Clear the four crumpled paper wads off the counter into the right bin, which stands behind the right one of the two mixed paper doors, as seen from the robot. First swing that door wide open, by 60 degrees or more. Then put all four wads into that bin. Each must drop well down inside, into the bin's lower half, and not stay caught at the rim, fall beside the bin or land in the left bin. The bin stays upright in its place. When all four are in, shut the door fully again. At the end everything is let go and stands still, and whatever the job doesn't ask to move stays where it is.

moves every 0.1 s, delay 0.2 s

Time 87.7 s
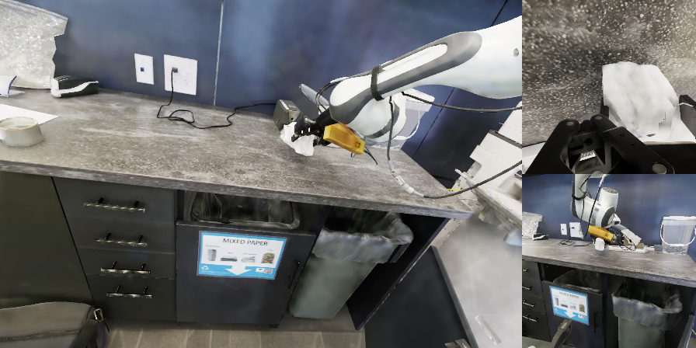C532 R551581435461581544408468478068e609478309

R500501503
R500501503
R500501503
R500501503
R506500489502499499490
R512499476503498498490
R513499473503498498490
R516496463504497497490
R517492456505496496490
R517490450506496495490
R519490446506495494490
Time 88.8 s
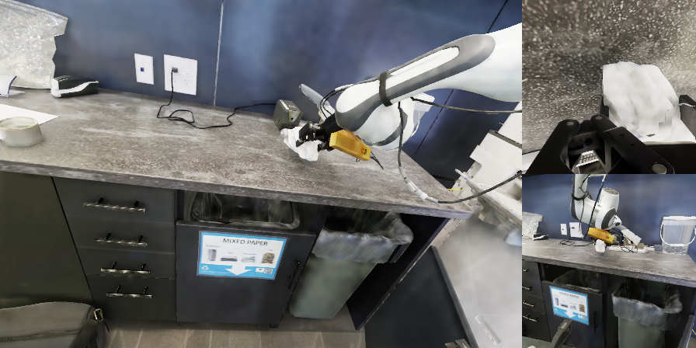C532 R555582428461580545408469476068e612475307

R519490443506495494490
R519490442506495494490
R514490455505496495490
R514490455505496495490
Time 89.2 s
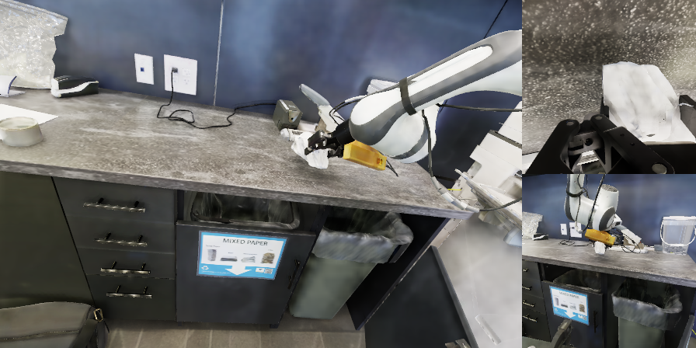C532 R561582415463580548408474472067e616467301

R514489455506495495490
R515488451506495495490
R512489460505496496490
R513489458506496496490
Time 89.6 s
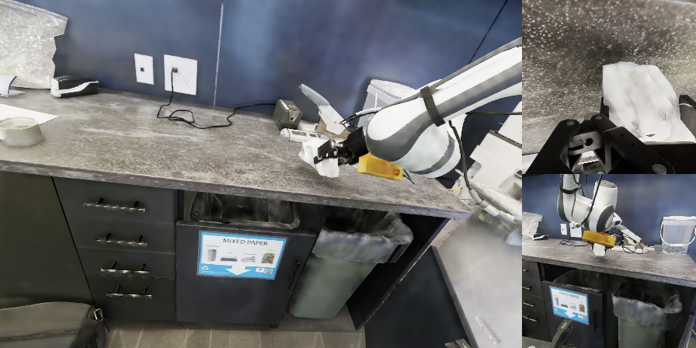C532 R566581404465579550407479469067e619461295

R513488457506496496490
R514487452507495496490
R511488461506496497490
R513489460506496496490
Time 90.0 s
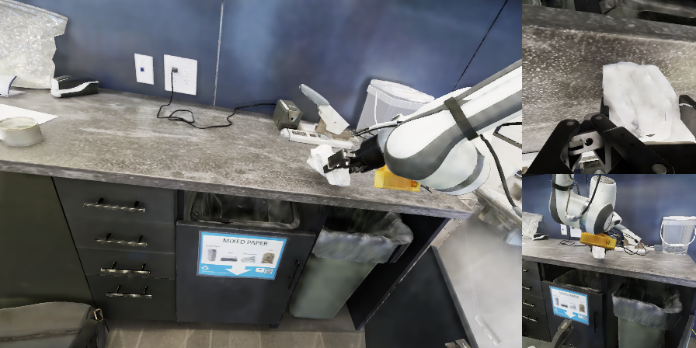C532 R570581393466579552408482466067e621457290

R514490459506496496490
R515490454506495496490
R512491463505496497490
R515495464504496497490
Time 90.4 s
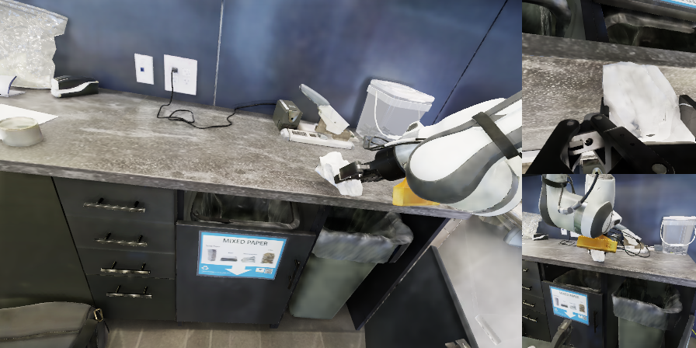C532 R575581384467578553408486464067e623454286

R517499464504496497490
R521502461504496496490
R516500470504497497490
R518505473502497497490
